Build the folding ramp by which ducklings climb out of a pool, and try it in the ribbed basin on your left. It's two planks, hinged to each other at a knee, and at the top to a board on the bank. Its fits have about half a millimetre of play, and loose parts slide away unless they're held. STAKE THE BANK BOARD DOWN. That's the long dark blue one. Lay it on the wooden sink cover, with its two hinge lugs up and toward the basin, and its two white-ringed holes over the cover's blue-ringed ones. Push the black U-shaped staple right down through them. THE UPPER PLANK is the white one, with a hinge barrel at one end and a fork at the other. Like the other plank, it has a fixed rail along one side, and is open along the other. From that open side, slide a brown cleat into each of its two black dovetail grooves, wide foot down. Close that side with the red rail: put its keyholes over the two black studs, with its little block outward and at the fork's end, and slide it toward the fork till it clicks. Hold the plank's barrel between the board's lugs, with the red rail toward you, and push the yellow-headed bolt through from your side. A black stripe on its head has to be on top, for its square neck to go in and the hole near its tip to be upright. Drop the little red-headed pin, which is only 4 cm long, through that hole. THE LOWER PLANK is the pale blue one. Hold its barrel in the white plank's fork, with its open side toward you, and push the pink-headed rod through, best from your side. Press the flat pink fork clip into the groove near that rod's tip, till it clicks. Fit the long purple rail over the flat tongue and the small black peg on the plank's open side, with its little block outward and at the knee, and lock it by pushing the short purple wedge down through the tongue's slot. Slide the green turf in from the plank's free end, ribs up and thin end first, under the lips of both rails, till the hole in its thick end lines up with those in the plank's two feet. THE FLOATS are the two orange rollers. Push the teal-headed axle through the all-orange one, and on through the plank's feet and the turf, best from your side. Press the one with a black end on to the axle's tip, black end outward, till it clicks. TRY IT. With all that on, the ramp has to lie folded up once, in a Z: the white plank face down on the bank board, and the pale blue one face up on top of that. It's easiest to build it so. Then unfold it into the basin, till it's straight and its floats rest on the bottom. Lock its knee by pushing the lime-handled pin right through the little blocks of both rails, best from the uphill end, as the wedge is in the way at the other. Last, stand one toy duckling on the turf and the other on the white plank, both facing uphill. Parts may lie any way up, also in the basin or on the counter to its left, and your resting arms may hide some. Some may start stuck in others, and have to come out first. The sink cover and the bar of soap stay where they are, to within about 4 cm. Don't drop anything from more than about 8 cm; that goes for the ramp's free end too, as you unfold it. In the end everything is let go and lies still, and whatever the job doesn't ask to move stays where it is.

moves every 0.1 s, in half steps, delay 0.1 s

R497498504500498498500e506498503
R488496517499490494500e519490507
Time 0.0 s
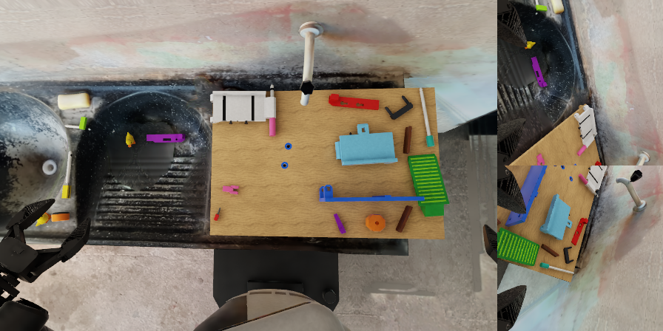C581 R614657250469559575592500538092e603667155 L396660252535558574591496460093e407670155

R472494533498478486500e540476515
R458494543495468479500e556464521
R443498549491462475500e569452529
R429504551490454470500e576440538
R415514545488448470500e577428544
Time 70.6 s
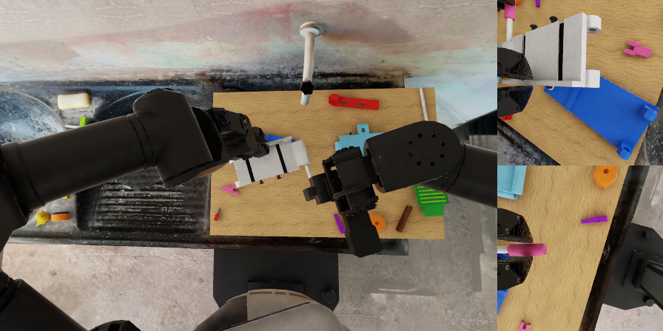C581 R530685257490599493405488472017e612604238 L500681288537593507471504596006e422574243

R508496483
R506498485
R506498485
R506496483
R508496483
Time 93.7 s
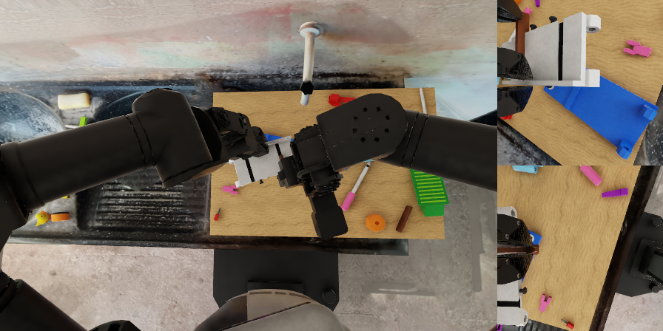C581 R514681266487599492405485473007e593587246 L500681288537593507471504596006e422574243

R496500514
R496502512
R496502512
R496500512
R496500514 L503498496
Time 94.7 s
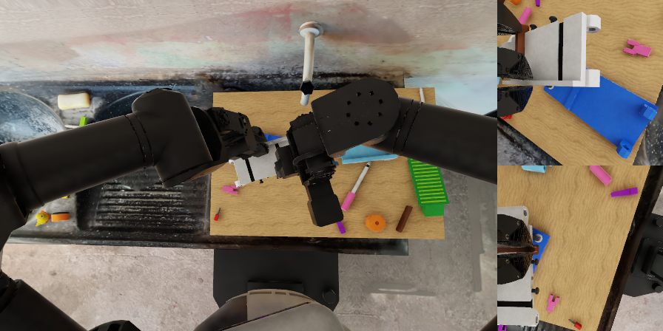C581 R512681270487599492405485473007e590587248 L500681288537593508471504596006e422574243

R499500506
R497500506
R497500508
R497500506
R497500504
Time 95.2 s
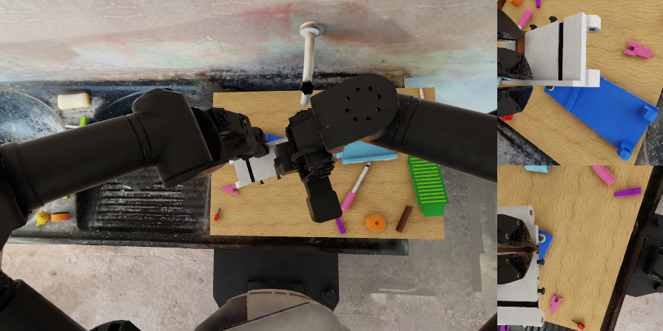C581 R512681272487599492405485473007e590588248 L501681287537593507471504596006e422574243

R497500504
R497500504
R497500504
R497500504
hold
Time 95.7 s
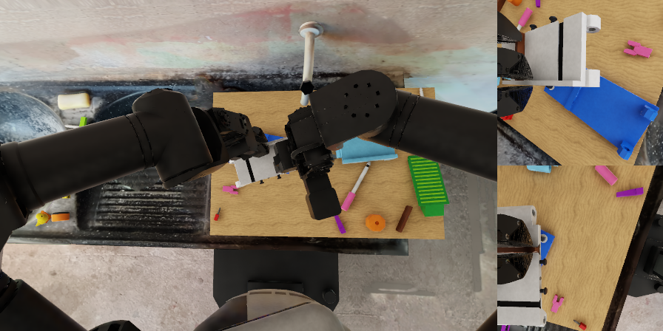C581 R512681273487599492405485473007e589588249 L500681288537593507471504596006e422574243

hold
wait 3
R498500502500500500514
R498500502500500500509
R500500500500500500507
hold
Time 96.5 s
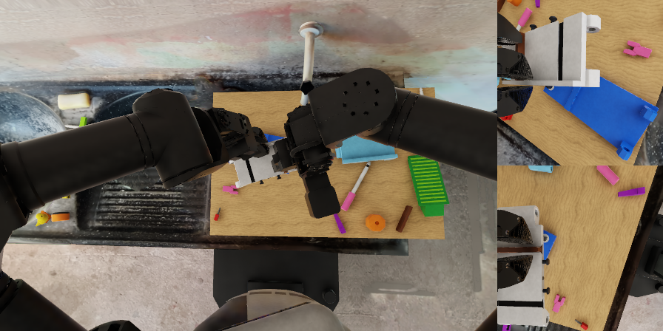C581 R511681274487599492405485473014e588588249 L500681288537593507471504596006e422574243

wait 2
R502486500
R504470503
R505462507
R505460507
R503476504
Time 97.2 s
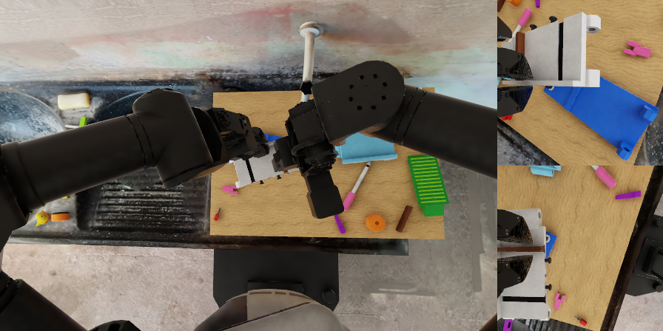C581 R512676273487599492405485473015e589586248 L500681288537593507471504596006e422574243

R501490504
hold
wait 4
R506500501e504500499
R524504505502504498500e517504494
R547510510503506496500e534508486
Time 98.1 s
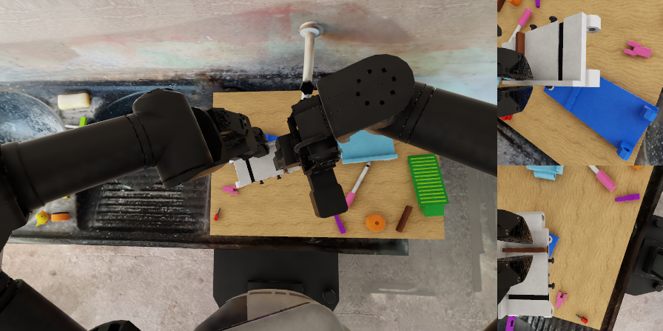C581 R514673274487599493405486473015e592585246 L500681288537593507471504596006e422574243

R569516511505510495500e549512478
R590524508505512493500e564516470
R604528504505514493500e574522459
R613532499507518493500e583528448
R620536490507520491500e587534437
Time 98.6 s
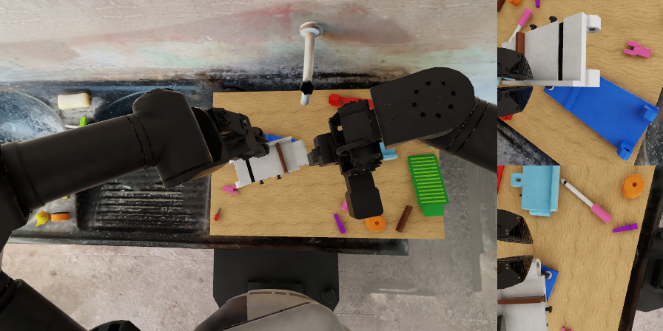C581 R538679277493600500402493484015e608590237 L500681288537593507471504596006e422574243

R624538476505518491500e586540427
R622540466507520493500e586544412
R615544455507522495500e582550400
R604542445507522495500e571554392
R593540440507524495500e560558385
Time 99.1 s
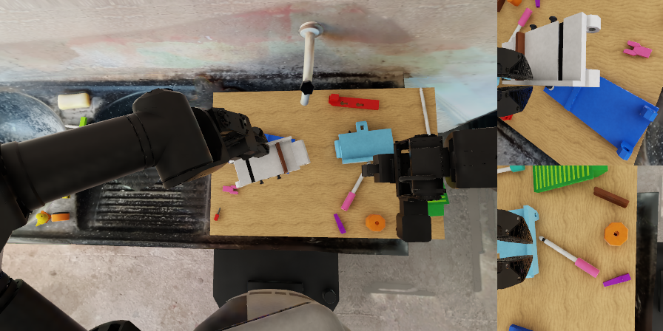C581 R569688269501600508400501502015e627601214 L500681288537593507471504596006e422574243

R580540432506524497500e548560379
R564536430508522499500e535560375
R550532430508522499500e520560378
R539526433508524499500e508556380
R524520437510522499500e495558386
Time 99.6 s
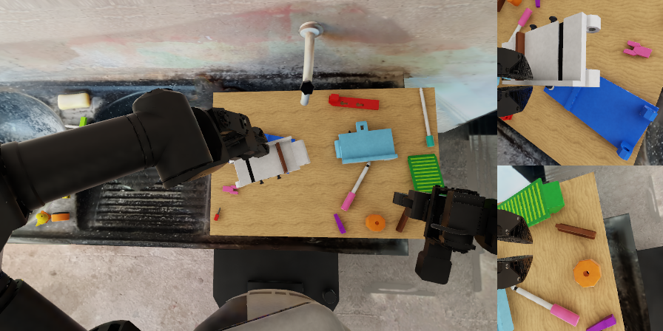C581 R586696253506599514402503521015e636615187 L500681288537593507471504596006e422574243

R513514445510522501500e486552395
R507508450510522501500e480546407
R504506458508520501500e474540418
R499504464506516501500e475534432
R497502473506512501500e477526447
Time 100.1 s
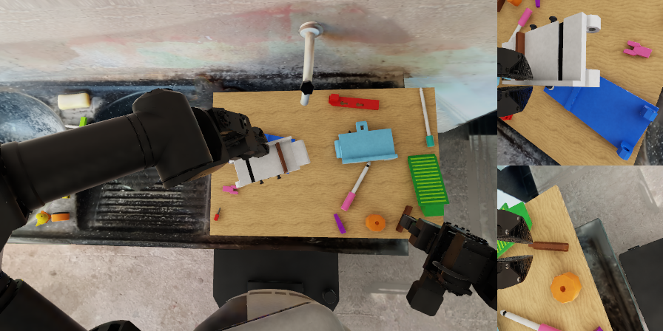C581 R590699241510597521408501538015e632627163 L500681288537593507471504596006e422574243

R496500481506510501500e481518461
R497500490502506500500e489510478
R499500494e497504494
hold
hold
